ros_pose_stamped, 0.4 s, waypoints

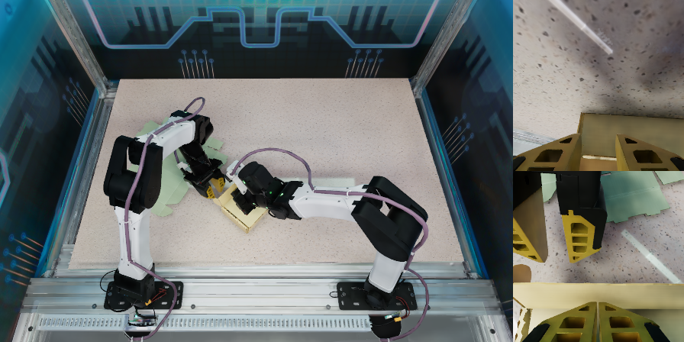R 274 64 69, 46 54 -71, 76 -65 1, 0. L 284 132 45, -40 -35 -85, 74 -67 -7, 23. Camera -167 7 946, 50 0 -86, 0 -100 0
right_pose: {position: {x: 0.2745, y: 0.0644, z: 0.0686}, orientation: {x: -0.838, y: -0.389, z: -0.349, w: 0.158}}
right_gripper: {position: 0.0000}
left_pose: {position: {x: 0.2840, y: 0.1318, z: 0.0447}, orientation: {x: 0.875, y: 0.399, z: -0.262, w: 0.079}}
left_gripper: {position: 0.0233}

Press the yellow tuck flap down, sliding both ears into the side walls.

right_pose: {position: {x: 0.2744, y: 0.0643, z: 0.0685}, orientation: {x: -0.838, y: -0.389, z: -0.349, w: 0.158}}
left_pose: {position: {x: 0.2694, y: 0.1434, z: 0.0535}, orientation: {x: 0.880, y: 0.392, z: -0.246, w: 0.103}}
left_gripper: {position: 0.0241}
